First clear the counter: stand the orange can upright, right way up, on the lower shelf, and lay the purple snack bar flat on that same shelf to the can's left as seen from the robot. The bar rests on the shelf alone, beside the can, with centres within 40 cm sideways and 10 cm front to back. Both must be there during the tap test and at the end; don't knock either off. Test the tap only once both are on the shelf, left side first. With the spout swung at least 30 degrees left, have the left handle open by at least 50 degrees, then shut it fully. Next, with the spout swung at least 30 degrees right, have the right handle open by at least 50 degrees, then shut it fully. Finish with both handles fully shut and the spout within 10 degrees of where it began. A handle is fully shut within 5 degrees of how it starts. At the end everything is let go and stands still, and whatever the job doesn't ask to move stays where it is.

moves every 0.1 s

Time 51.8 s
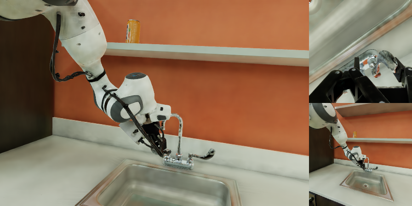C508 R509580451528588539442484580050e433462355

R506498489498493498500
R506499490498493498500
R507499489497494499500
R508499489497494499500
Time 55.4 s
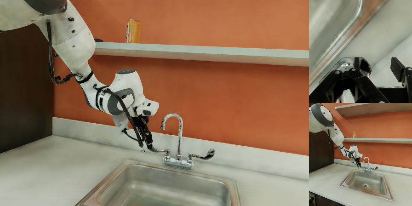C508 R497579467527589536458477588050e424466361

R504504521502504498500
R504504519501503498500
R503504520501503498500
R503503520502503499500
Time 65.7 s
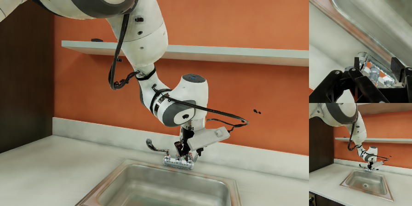C508 R542580438516588544410532470050e465466337

R502503501
R502503501
R502502501
R502502501
R502502501
R502502502
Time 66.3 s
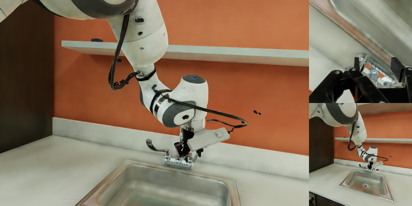C508 R542580438516588544410531470050e466466337

R502501502
R502500503
R502499503
R502498504
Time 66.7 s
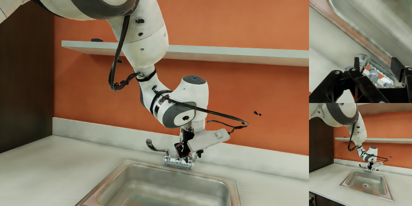C508 R542581438516589544410531470050e466466337

R502498503
R501498503
hold
hold
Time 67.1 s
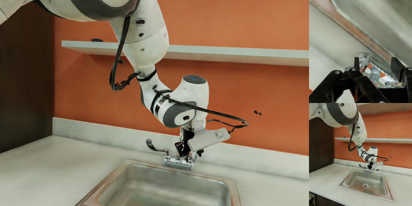C508 R543580439516588544410531470050e466466337

hold
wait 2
R510500502
R521500506500499500500
R531501509500497499500
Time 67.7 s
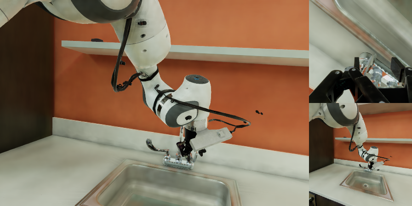C508 R545580439515588545410531469050e467468337

R537502512499496498500
R541503515498491496500
R541503518498487494500
R532503516499490495500
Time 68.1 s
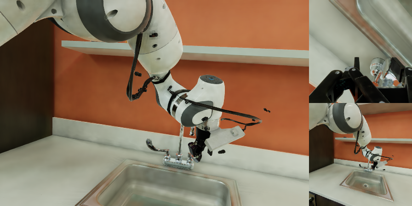C508 R555580441514588544414533461050e472475338

R528503520499490495500
R524503522499489495500
R522502524499489495500
R517502520500492496500
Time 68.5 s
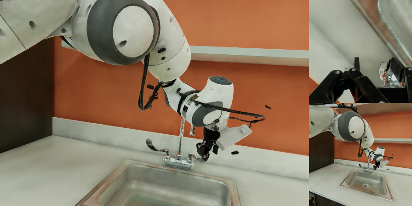C508 R562580445513588545420536452050e475482340

R515502519500493496500
R512502517499494496500
R510501517499494497500
R508501516499495497500
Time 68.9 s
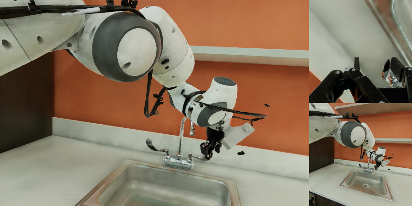C508 R565580449512588546423537448050e477488341

R508501516499495497500
R506501514499497497500
R505501514499497497500
R505501515499496496500
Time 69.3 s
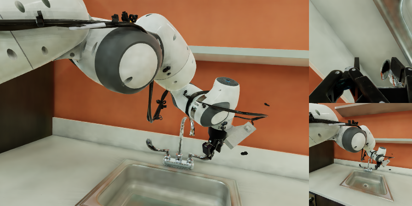C508 R567580451511588546425538445050e477492342

R503501513499497497500
R502501511499498497500
R501501509499499497500
R500501508
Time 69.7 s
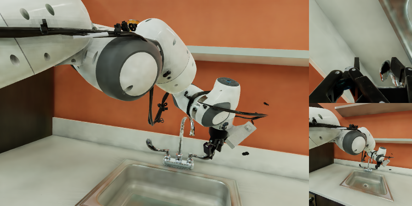C508 R568580452511588546427539444050e478495343

R499501507
R499501507
R498501506
R498501505
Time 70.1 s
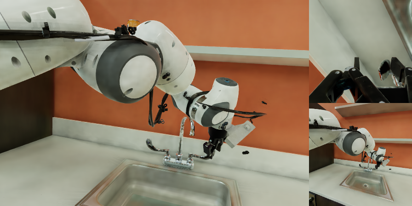C508 R568580453512588546428540443050e477496344

R499501503
R499500502
R499500502
R499500502
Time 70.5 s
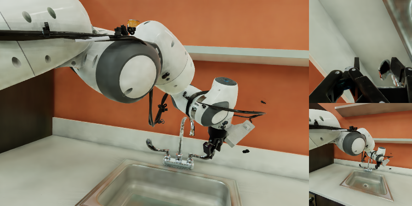C508 R568580453513588545429540442050e477496344

R499500502
R499500502
R499500502
R499500502
R499500502
R499500502
R496486494501504502500
R493471486501506503500
R488461476501509504500
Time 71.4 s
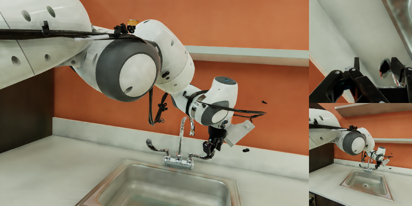C508 R568579453513588545426539445050e477494343

R483452467502511504500
R476457458502512505500
R469467451501513507500
R462477447501513508500
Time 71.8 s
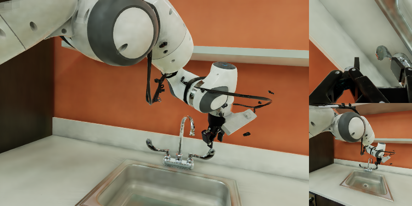C508 R565567448516588545420538454050e474480339

R459482446501514508500
R457484446502514507500
R455484446502515507500
R451484452502516508500
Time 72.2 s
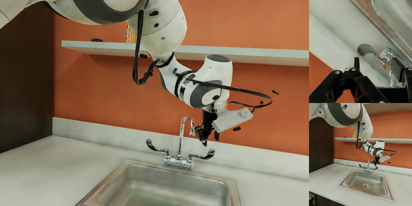C508 R557563439516588545412534466050e469467333

R448484458502518508500
R447486474502519508500
R448488487502520508500
R459493503502519507500
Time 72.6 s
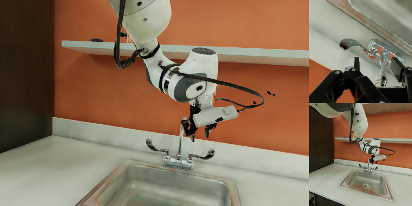C508 R545559438516588545405527482050e462458331

R473496512502518506500
R487499517501516505500
R497501520501515504500
R504502512501511502500
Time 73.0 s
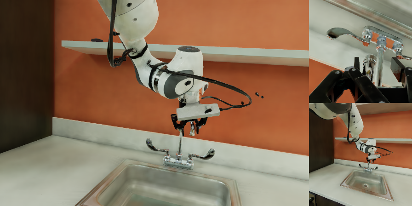C508 R539558447518588544402521497050e458458335

R506504503500507501500
R498505493500507502500
R489503488500508502500
R480502486501513504500
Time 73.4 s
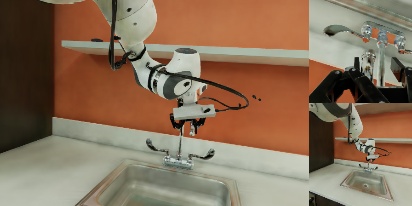C508 R538559450519588544402519504050e457459338

R473501485501516505500
R466501485501518506500
R463501485501518506500
R466500485501515506500
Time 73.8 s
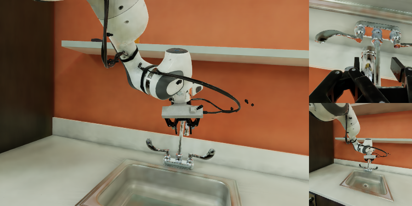C508 R533559451521588543403514519050e454458339

R471500484501513505500
R477501483501511504500
R482501483501511503500
R486501482501508502500
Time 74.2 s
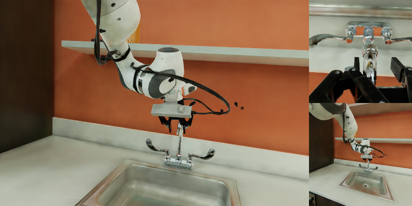C508 R527559452522588542405509530050e450456340

R486501482500507502500
R486501482500508503500
R485501482500509503500
R486502482500507502500
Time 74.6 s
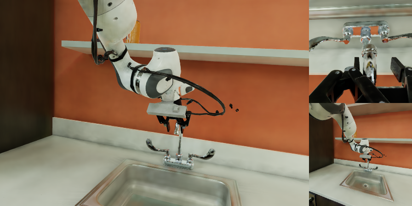C508 R525559453522588542407506537050e448455341

R488502481500505501500
R491502480
R493502479
R494502479
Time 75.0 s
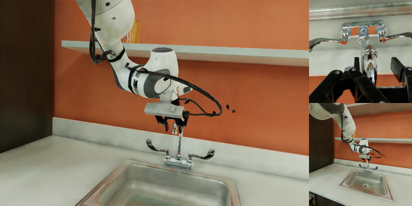C508 R524559453523588542408505539050e447455341

R495501479
R495502480
R496505481
R496508485
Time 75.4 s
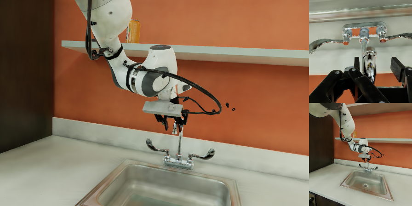C508 R523557450524587542408506540050e446453339

R497509490
R499507495
R501504500
R502502502
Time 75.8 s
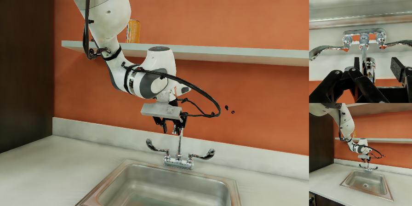C508 R522559448523588541409506540050e446452338

R502500503
R502500503
R502500503
R502500503
R502500503
R501500504
R501500504
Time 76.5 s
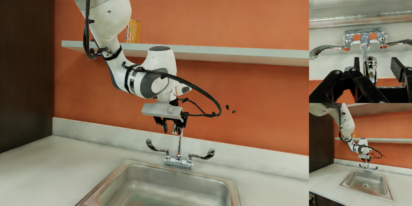C508 R522558448524588541409506540050e446452338

R500501503
R500502502
R500503501
R500503501
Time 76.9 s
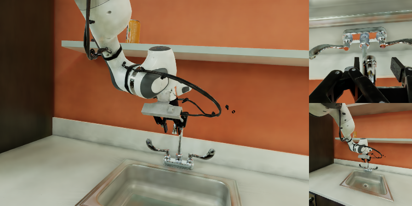C508 R522559448524588541409506540050e446452338

R502500494500502501500
R504498487501504502500
R500489479501504502500
R493481473501503502500
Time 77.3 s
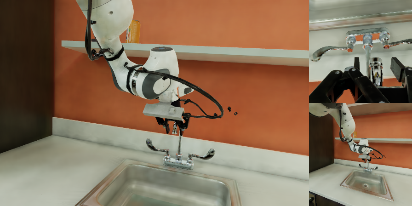C508 R525559446524588541410505542050e446452337

R484472467500501501534
R477464462500501501534
R474459458500500501532
R473457455499500502523
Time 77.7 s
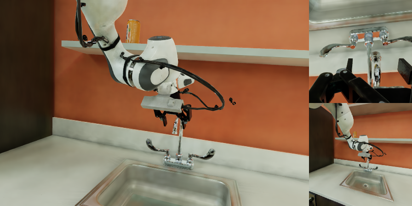C508 R523550440525587542410505543074e443446331

R477469462499500502515
R480481470498500503506
R484493478498500502500
R486500484498499502500
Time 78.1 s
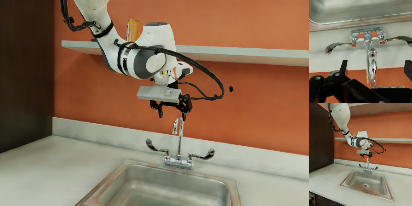C508 R520543435525587542410505544084e438441325

R489502487
R490501488
R492498490
R494497492
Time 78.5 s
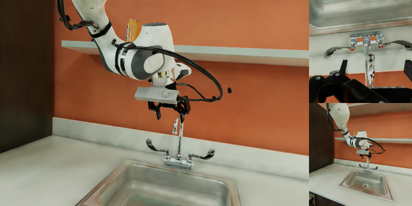C508 R518544433524588541410504544084e437441324

R496497495
R498498498
hold
R501501501
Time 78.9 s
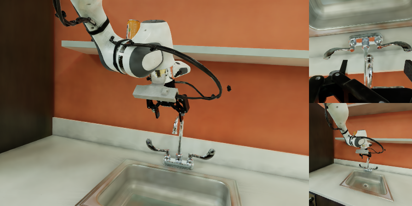C508 R517543431524588541410504543084e436440322

R502502502
R502502502
R502501502
R501501502
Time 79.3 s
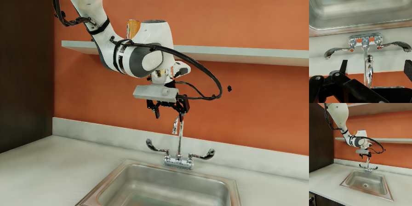C508 R517543431523588541410504543084e436440322

R501501503
R501501503
R501501503
R501501503
R501501503
R501501503
R502500503
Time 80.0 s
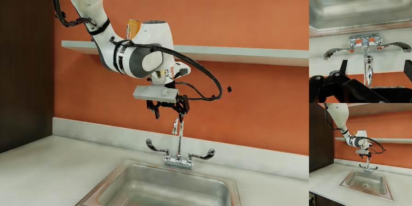C508 R517544431523588541410504543084e436440322

R502499502
R501499502
hold
hold
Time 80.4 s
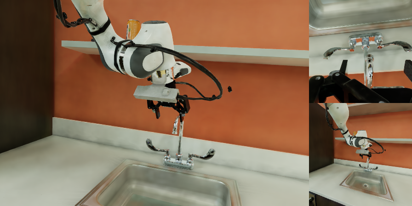C508 R517543432523588541410504543084e437440323

hold
hold
hold
hold
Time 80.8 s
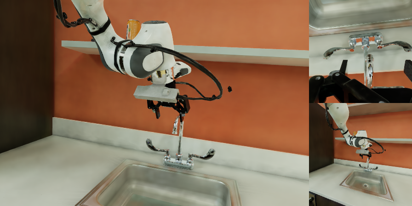C508 R517543432523588541410504543084e437440323

done
